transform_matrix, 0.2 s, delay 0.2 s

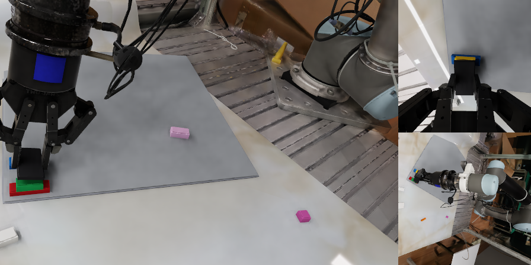R 670 -64 40, 19 8 -98, -91 39 -15, 30. Camera 833 290 427, -65 -45 -61, -70 67 25
matrix: -0.370 -0.909 0.189 0.670 -0.918 0.390 0.076 -0.064 -0.142 -0.145 -0.979 0.040; gripper: 0.030

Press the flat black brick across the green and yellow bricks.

matrix: -0.372 -0.911 0.177 0.672 -0.917 0.390 0.082 -0.063 -0.143 -0.132 -0.981 0.038; gripper: 0.000
